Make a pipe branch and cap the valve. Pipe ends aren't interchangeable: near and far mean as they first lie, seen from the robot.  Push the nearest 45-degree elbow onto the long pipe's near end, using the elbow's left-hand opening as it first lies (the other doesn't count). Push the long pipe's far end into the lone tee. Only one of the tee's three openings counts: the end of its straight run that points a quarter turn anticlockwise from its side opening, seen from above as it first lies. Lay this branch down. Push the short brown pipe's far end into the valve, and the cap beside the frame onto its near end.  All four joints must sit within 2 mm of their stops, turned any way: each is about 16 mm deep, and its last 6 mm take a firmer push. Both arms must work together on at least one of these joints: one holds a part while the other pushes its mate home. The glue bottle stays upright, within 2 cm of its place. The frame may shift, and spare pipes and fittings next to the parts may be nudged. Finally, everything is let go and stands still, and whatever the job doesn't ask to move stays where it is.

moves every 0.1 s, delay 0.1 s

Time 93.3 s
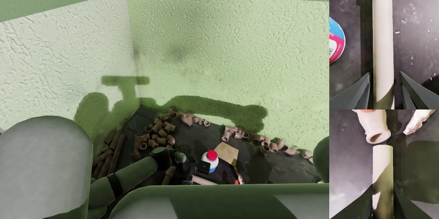C546 R591671281455586522562513578025e622546251 L529673309544587478463495407025e442597266

L499498501500500500476
L500498501500500500476
L500498501500500500476
L500498501
L499499501
L500499501
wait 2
R496499504
R492498507
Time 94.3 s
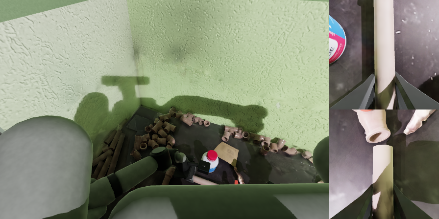C546 R591672280455587521562513577025e622546251 L529673310544587478463495407026e442597266

R490498508500499501490
R489498509
R491497509
R492496508
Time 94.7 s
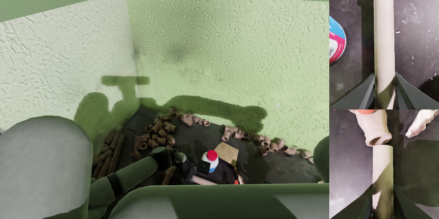C546 R588673282455587520562514577025e622547251 L529673310544587478463495407026e442597266

R491497501
R491498494
R493498495
R496498500500495501490
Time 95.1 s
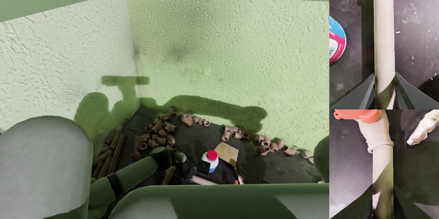C546 R586672282455587521561512578025e622547251 L529673310544587478463495407026e442597266

R499498506500490501490
R499498505499491501490
R498497505499491501490
R499497507500488501490
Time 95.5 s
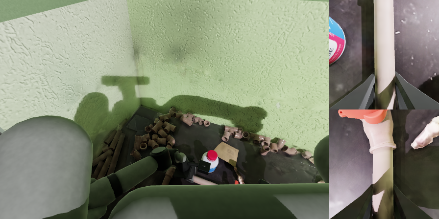C546 R587673283453587515552513585025e622548252 L529673309544587477462495408026e442597266

R497497506500491502490
R497498505500494501490
R498499506500492501490
R498499508499491501490
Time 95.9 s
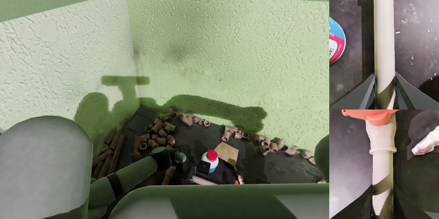C546 R586673285451587509541513590025e622549252 L529673310544587477462495407026e442597266

R499499505500495501490
R498498503
R499498502
R500498501
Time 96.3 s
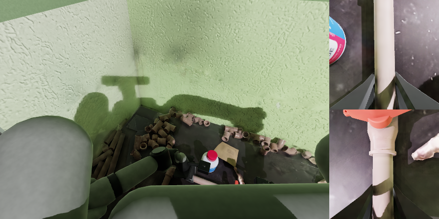C546 R586673286450587507537514592025e622549252 L529673310544587478462495407026e442597266

R499498502
R500498502
R500498501
R500498501
R500498501
R500498501
R499498501
R500498501
R500498501
R494497502
R488497502
R486497503
R485496504
R486497502
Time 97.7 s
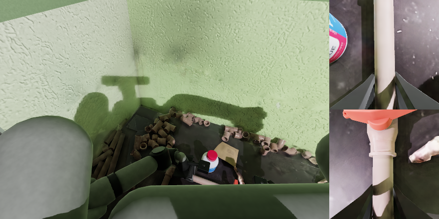C546 R585673287452587507537513592025e622549252 L529673310544587478463495407026e442597266

R490498500
R490497500
R490497500
R490498500
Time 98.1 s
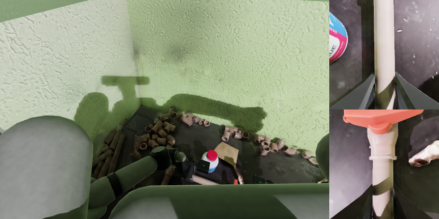C546 R585673287452588507537513592025e621549252 L529673310544587478463495407026e442597266

R490498500
R490497500
R490497500
R490498500
R491498500
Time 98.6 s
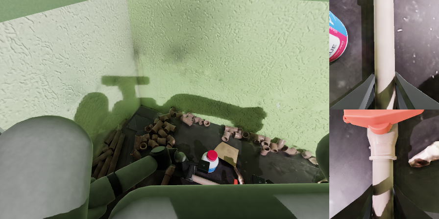C546 R584673288453588507538513592025e621549252 L528673310544587478463495407026e442597266

R490498500
R493498499
R496499498 L501498499
R499500498
R501501497
R502501497
R501500496
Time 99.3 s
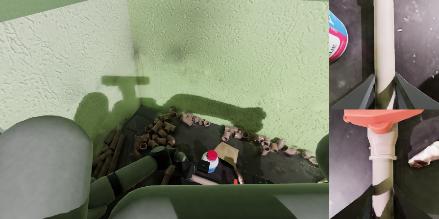C546 R584673288451587508537513592025e621550252 L528673311544587478463495407026e442597266

R501500497
R501500497
R501500497
R502500496
R501500497
R501500497
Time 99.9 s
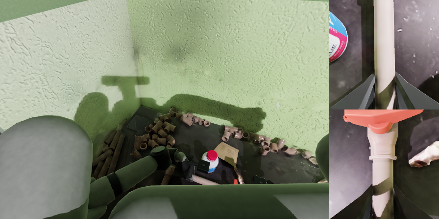C546 R584673287451587508537513592025e621550252 L528673310544587478463495407026e442597266

R501500497
R501500498
R501500498
R501499498
R501499498
hold
R501499500499501500526 L500499500500500500530
R501499500500501500526 L499499500500500500530
R501499500500501499523 L500499500500500500527
R502499502501500499505 L499499501500500500507
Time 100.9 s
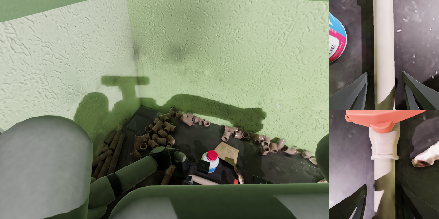C546 R584673287450586507537514592047e621550252 L528673310544587478463495407051e442597266

R501498503
R502499502
R501499502
R501479501 L500479501
R501459500 L500459500
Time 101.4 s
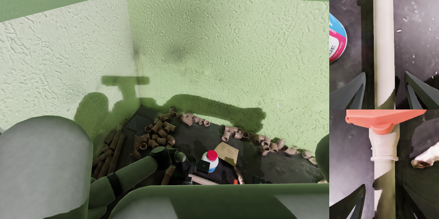C546 R583671286450586507537514592050e621546252 L529671310544587478463495407055e441596266

R504447504 L499448501
R508447506 L494451503
R505467504 L493473501
R504488502 L496492500
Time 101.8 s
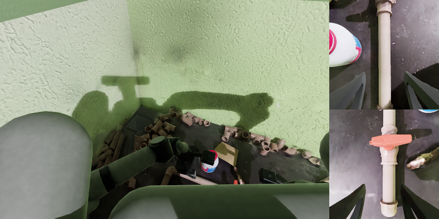C546 R584653287451587507536513592050e621532253 L530652311546586479463498407055e437592268

L495503498
L496502497
L496502498
L496501498
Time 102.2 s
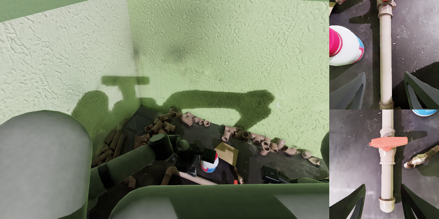C546 R584653287451587508537513592050e620529253 L530652311545587479463497407055e437592268

L497501499
hold
hold
hold
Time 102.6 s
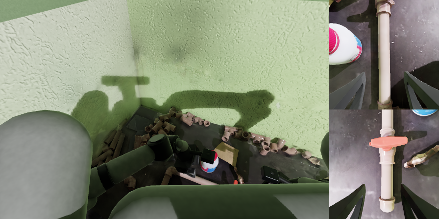C546 R584653287451587508537513592050e620529253 L529653311545587479463496407055e436591268

hold
hold
hold
hold
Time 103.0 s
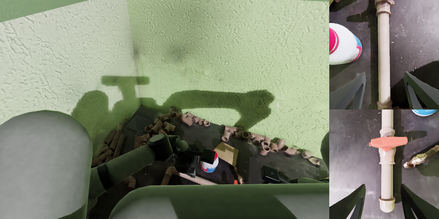C546 R584653287451587508537513592050e620529253 L529653311545587478463496407055e436591268

hold
hold
hold
hold
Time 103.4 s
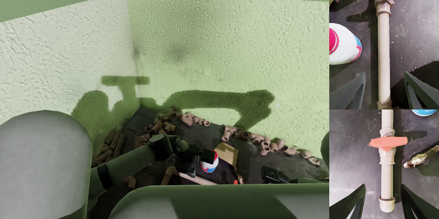C546 R584653287451587508537513592050e620529253 L529653311545587478463496407055e436591268

hold
hold
hold
hold
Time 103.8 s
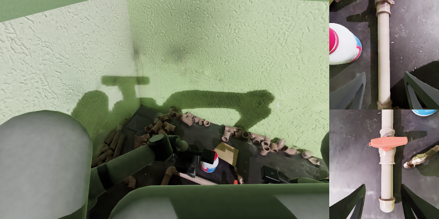C546 R584653287451587508537513592050e620529253 L529653311545587478463496407055e436591268

done
